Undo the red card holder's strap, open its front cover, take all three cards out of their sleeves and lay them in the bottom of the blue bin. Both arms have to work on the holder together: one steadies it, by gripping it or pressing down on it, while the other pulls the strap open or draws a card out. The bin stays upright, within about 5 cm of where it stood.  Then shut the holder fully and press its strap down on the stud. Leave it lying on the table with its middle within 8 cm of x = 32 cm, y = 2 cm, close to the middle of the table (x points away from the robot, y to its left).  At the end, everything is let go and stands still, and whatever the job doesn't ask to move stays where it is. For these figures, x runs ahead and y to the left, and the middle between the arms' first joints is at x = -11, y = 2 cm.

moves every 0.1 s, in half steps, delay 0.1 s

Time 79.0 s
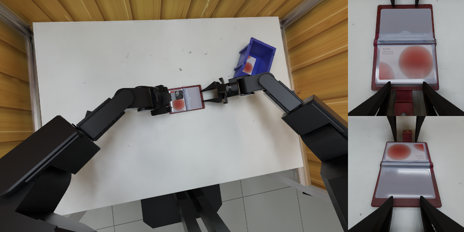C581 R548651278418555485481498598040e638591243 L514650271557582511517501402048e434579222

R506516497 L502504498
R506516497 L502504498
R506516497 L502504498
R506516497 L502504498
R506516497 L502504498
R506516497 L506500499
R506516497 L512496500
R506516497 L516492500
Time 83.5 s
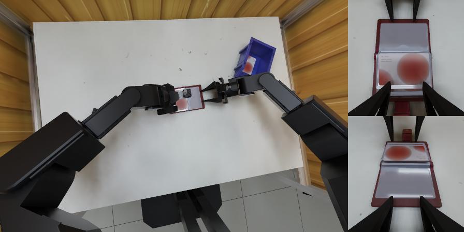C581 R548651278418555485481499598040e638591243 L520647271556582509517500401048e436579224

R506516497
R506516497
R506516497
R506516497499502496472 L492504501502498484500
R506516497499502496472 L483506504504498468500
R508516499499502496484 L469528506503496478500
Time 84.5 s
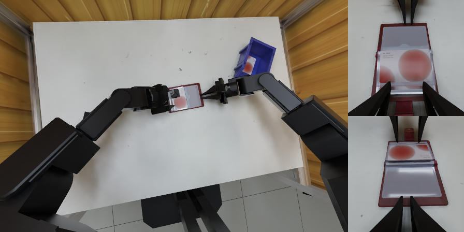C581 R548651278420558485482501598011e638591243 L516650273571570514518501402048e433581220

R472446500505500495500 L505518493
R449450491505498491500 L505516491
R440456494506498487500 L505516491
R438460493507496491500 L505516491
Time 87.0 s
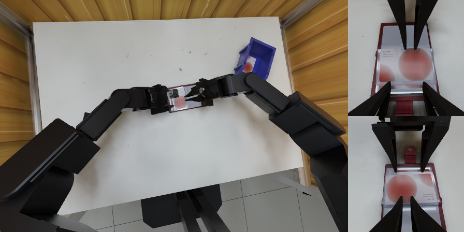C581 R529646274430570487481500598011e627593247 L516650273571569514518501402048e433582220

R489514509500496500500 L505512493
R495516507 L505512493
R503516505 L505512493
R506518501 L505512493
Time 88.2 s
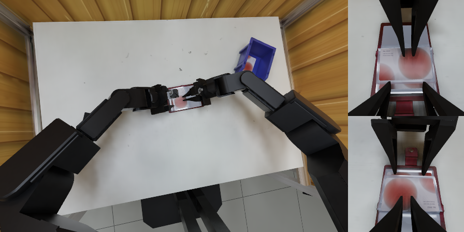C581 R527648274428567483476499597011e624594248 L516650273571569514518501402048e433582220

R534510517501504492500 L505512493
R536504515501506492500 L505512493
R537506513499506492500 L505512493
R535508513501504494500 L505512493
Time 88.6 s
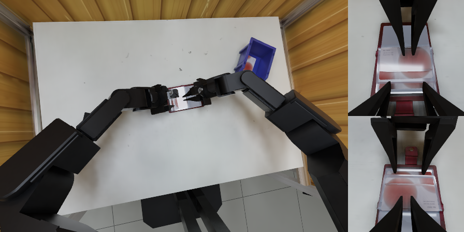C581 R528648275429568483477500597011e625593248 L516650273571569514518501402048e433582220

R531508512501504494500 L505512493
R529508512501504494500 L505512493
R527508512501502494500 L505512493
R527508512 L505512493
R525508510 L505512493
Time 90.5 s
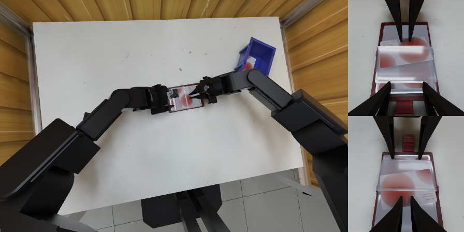C581 R534648277431571485479499598011e628591248 L516650273571569514518501402048e433582220

R491502491 L505512493
R491500491 L505512493
R491498493 L505512493
R492496497 L505512493
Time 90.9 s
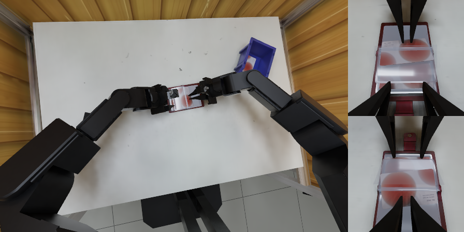C581 R534649276431571485479500598011e628592248 L516650273571569514518501402048e433582220

R494498497 L505512493
L505512493
R498480502501500492500 L505512493
R497464504504500484500 L505512493
R489460507507498479500 L505512493
R482460512510498473500 L505512493
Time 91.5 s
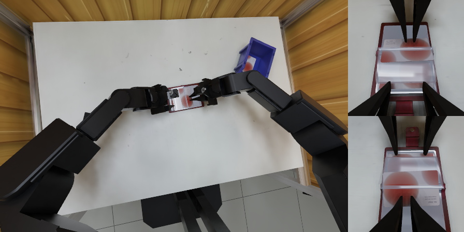C581 R536649275441580485480503598011e628591248 L516650273571569514518501402048e433582220

R482466516510498485500 L505512493
R473470504506496501500 L505512493
R482482499 L505512493
R488486502 L505512493
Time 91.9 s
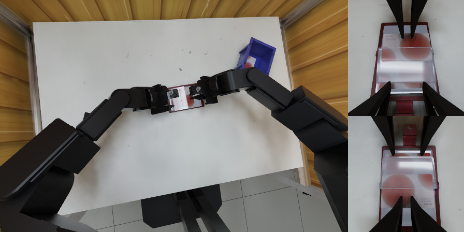C581 R535646276448584489480501598011e627589251 L516650273571569514518501402048e433582220

R488486502 L505512493
R490486503 L505512493
R489486505 L505512493
R491488505 L505512493
R494492503 L505512493
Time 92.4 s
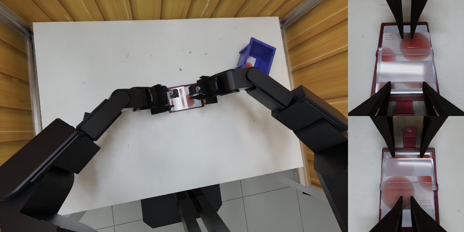C581 R534645277447584489480500598011e626588251 L517650273571569514518501402048e433582220

L505512493
L505512493
L505512493
R500500500500498500540 L505512493
R500500500500500500540 L505512493
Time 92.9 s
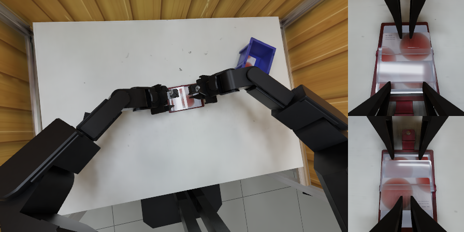C581 R534645277447584489479500598025e626588251 L517650273571569514518501402048e433582220

R500500502500500500540 L505512493
R500500500498500500540 L505512493
R502502500500500500540 L505512493
R502502502500500500527 L505512493
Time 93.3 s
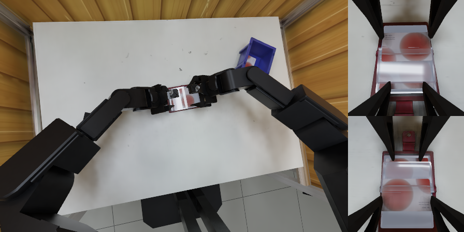C581 R533644276446583488479500598088e626588251 L517650273571569514518501402048e433582220

R504502503500500500512 L505512493
R504502503 L505512493
R504502503 L505512493
R504502503 L505512493
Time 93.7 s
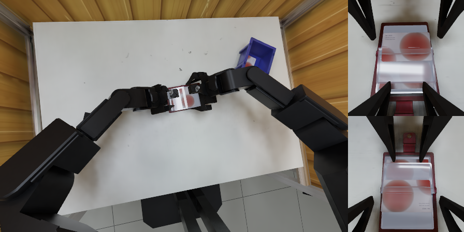C581 R533644276446583488479500598099e626588252 L517650273571569514518501402048e433582220

R504502503 L505512493
L505512493
L505512493
R504508501 L505512493
R504514501 L505512493
R502512500 L505512493
R502514498 L505512493
R498516498 L505512493
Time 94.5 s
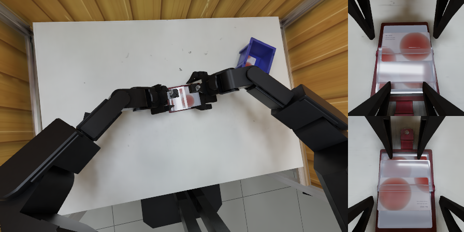C581 R534645278446584489479499598099e626588252 L517650273571569514518501402048e433582220

R499512496 L505512493
R495508493 L505512493
R493506491 L505512493
R493504491 L505512493
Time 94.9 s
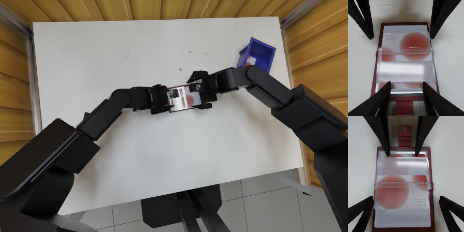C581 R534646279446584490480499598099e626588252 L517650273571569514518501402048e433582220

R493506489 L505512493
R495506489 L505512493
R495504491 L505512493
R497504492 L505512493
R497502494 L505512493
R499502496 L505512493
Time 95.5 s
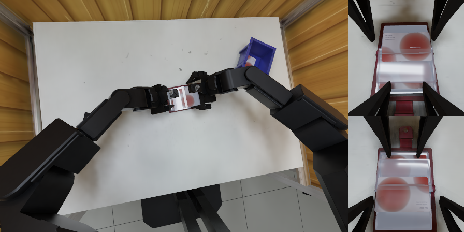C581 R533647278446583489479500598099e625589251 L517650273571569514518501402048e434582220

L505512493
L505512493
L505512493
R500504498 L505512493
R501508496 L505512493
R503512496 L505512493
R503514494 L505512493
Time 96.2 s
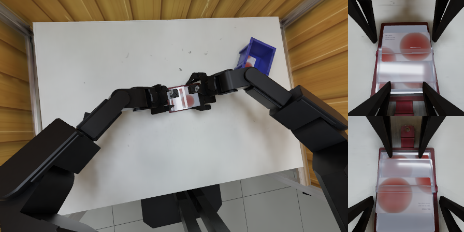C581 R533648277446583489479500598099e625589251 L517650273571569514518501402048e434582220

R502508498 L505512493
R502504500 L505512493
L505512493
L505512493
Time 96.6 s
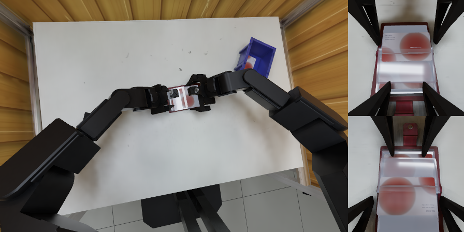C581 R534649276446583488479500598099e625590251 L517650273571569514518501402048e434582220

L505512493
L505512493
L505512493
L505512493
L505512493
R500498502500500498495 L505512493
R500500502500500498495 L505512493
R498498500500500500491 L503512492
R500498500500500500491 L505512493
R502498500500500500491 L505512493
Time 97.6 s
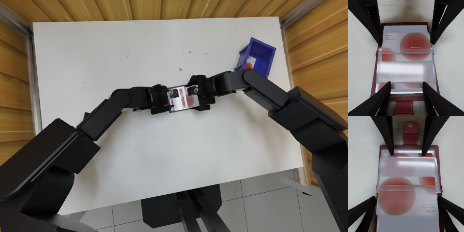C581 R534650276447584488479500598089e625590251 L517650273571569514518501402048e434582220

R502498500500500500491 L505512493
R502498500500500500491 L505512493
R502498500500500500492 L505512493
R502500500500500500495 L503512492
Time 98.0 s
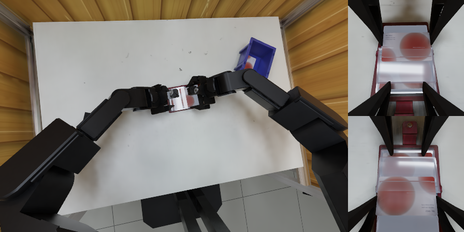C581 R534650276447584489479500598084e625590251 L517650273571569514518501402048e434582220

R502500500500502500505 L505512493
L505512493
L505512493
L503512492
L505512493
L505512493
L505512493
L505512493
L505512493
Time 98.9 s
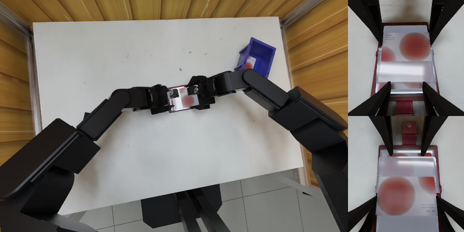C581 R534649277447584489480500598084e625590251 L517650273571569514518501402048e434582220

L505512493
L505512493
L505512493
L505512493
L505512493
R516498504 L505512493
R531498506 L505512493
R551486511 L505512493
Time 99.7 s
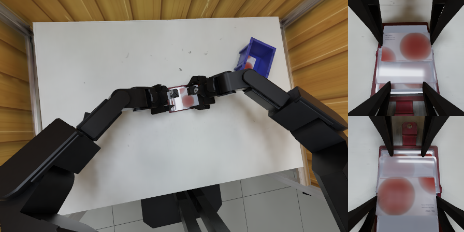C581 R534649276446584489479500598084e626589250 L517650273571569514518501402048e434582220

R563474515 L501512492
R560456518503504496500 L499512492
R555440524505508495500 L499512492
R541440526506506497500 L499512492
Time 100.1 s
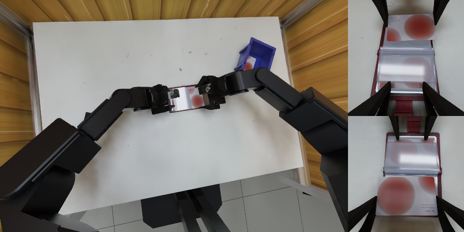C581 R544645276448584487481503598082e633586249 L517650273571569514518501402048e434582220

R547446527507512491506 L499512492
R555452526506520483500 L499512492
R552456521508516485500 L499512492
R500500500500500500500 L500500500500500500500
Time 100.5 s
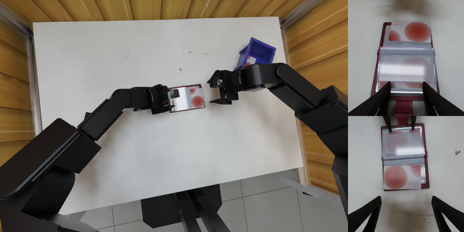C581 R553636280455589494491502600076e640581248 L517650273571569514518501402048e434582220

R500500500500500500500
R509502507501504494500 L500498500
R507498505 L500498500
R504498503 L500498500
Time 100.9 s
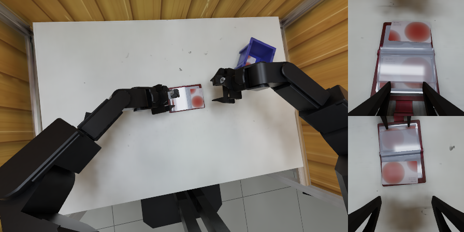C581 R554635281455589496492501600076e641579248 L517650273572569514518501402048e434582220

R504500501
R491520493501498510524
R480536485499496518524
R488542482496498512515
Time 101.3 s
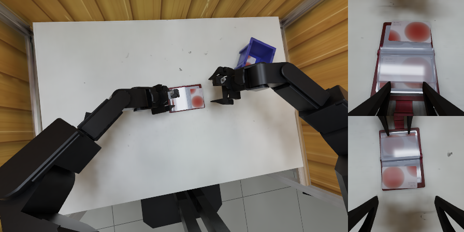C581 R551635280450586496490499600091e642580247 L517650273572569514518501402048e434582220

R494542487497500508500
R486530498501498508500
R484530496499498508500
R485528494499498506500
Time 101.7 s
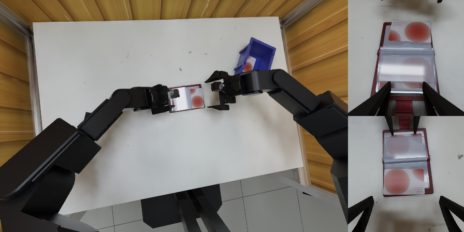C581 R550642278443582494489499599099e641584245 L517650273572569514518501402048e434582220

R493522495
R494520499
R494520501
R494522499
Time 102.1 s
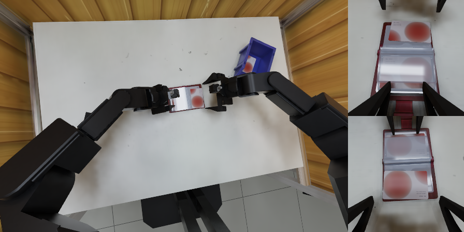C581 R549645277442581494488499599099e640586244 L517650273572569514518501402048e434582220

R494524499
R496522499
R494516499
R496512497
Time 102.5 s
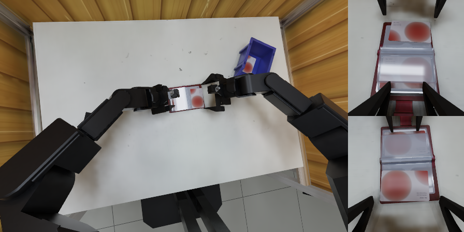C581 R549647277442581494489499599099e640587244 L517650273572569514518501402048e434582220

R496508499
R496508499
R496508499
R496508499
R496506497
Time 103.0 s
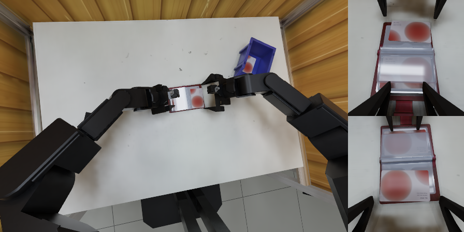C581 R549647277442581494488499599099e639587244 L517650273572569514518501402048e434582220

R498504498
hold
hold
hold
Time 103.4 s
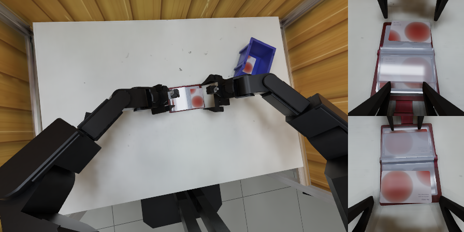C581 R548648277442581494488499599099e639588244 L517650273571569514518501402048e434582220

R498506500
R496512499500500502500
R496512497
R498512498
R498510500
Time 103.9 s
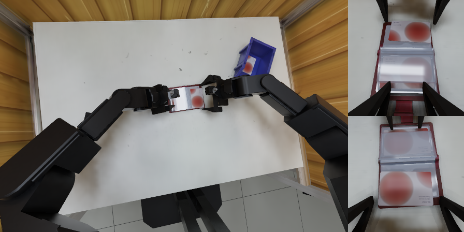C581 R548650277441581494488499599099e638589244 L517650273571569514518501402048e434582220

R498510500
R498512498
R500508498
R501504496
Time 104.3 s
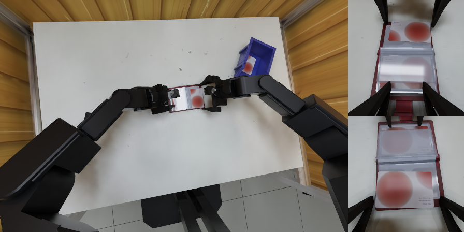C581 R547651277441581494488499599099e638589244 L517650273571569514518501402048e434582220

R501504496
R501504496
R501504496
R501504496
hold
R500502498498500500495
R500502498498500500495
R500502498498500500492
R500502498498500500492
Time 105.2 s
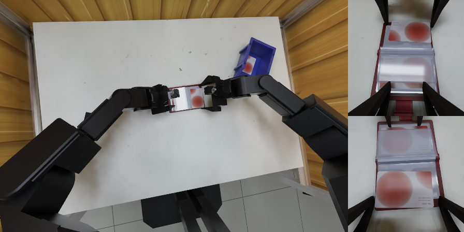C581 R547651277441581494488499599096e638590244 L517650273572569514518501402048e434582220

R500502498500500500492
R500502498500500500492
R500502498498500500495
R500502498498500500492
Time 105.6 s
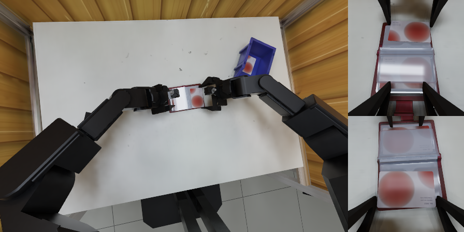C581 R547651277441581493488499599087e638590244 L517650273571569514518501402048e434582220

R500502500500500500492
R500502500500500500495
R500502500500502500492
R500502500500502500495
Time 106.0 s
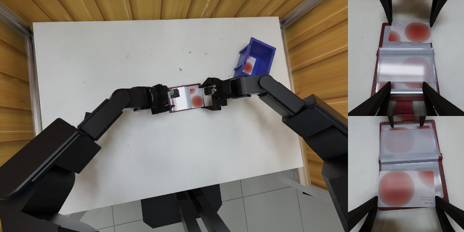C581 R547651277441581493487499599084e638590244 L517650273571569514518501402048e434582220

R500502500500500500495
R500502500500500500495
R502502500500502500506
hold
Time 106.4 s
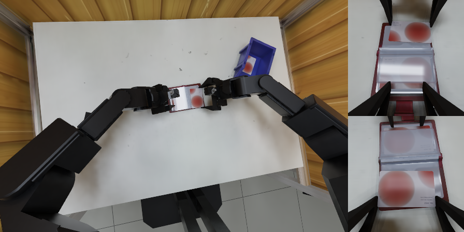C581 R547651277441581493488499599084e638590244 L517650273571569514518501402048e434582220

hold
R502494500
R502486502
R502480502
R502474502
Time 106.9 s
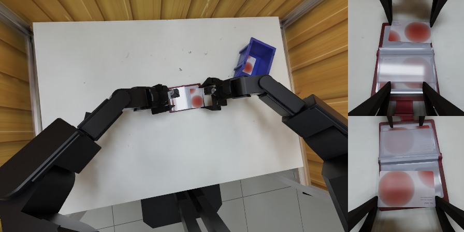C581 R547651277442581493489500599084e638590244 L517650273571569514518501402048e434582220

R503468505
R501462506
R505470509
R509478511
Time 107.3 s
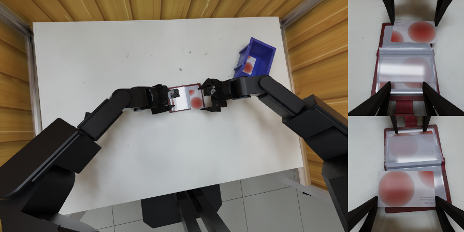C581 R546649274441581491488502599084e638590244 L517650273571569514518501402048e434582220

R512482516
R512482516
R512482516
R512482516
R508484513
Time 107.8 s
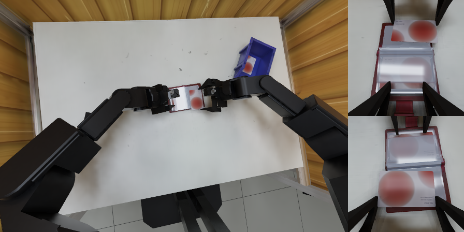C581 R546649275442581492488501599084e638589244 L517650273571569514518501402048e434582220

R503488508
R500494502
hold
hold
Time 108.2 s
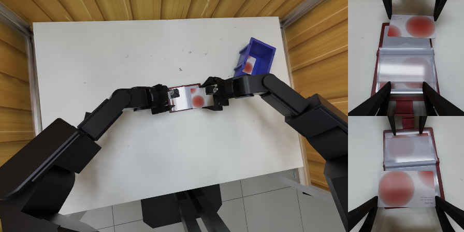C581 R547647276441581493488500599084e640587244 L517650273571569514518501402048e434582220

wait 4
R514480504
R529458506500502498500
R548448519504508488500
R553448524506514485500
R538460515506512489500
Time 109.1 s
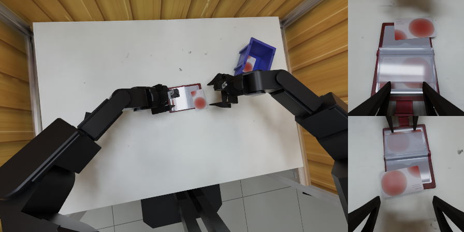C581 R555638280447584497495500600079e645583243 L517650273571569514518501402048e434582220

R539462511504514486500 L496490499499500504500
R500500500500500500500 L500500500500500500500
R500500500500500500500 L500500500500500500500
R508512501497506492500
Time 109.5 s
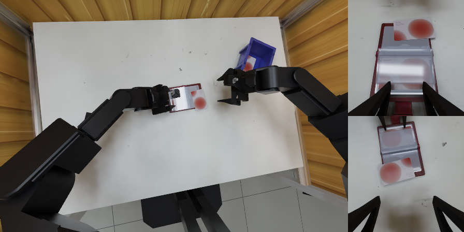C581 R560634282451587501500498600079e649579242 L518650273571569513518500402048e434582220

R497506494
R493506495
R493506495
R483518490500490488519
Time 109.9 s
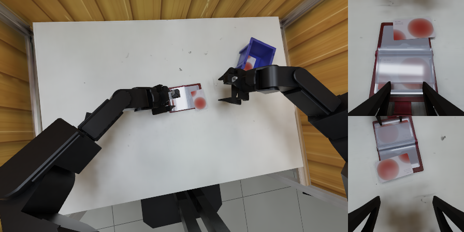C581 R561634282451587501501499600079e647579244 L518650273571569513518500402048e434582220

R476528485502482474519
R458528482502476472511
R456528484504474472500
R467532487504476470500
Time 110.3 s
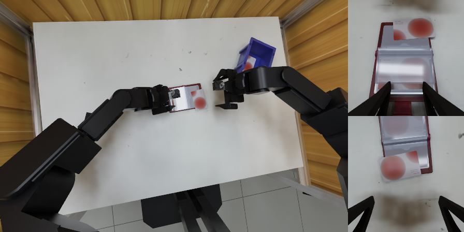C581 R557639278469595497487499599097e640579248 L518650273571569513518500402048e434582220

R471532488504478468500
R471532492504480474500
R471528492502484482500
R484526496502490484500
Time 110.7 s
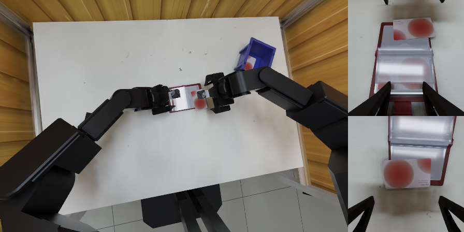C581 R552644276486599496474500597097e631579254 L518650273571569513518500402048e434582220

R490520499502494488500
R490516503501496494500e477484517
R492516503e482482516
R497516506
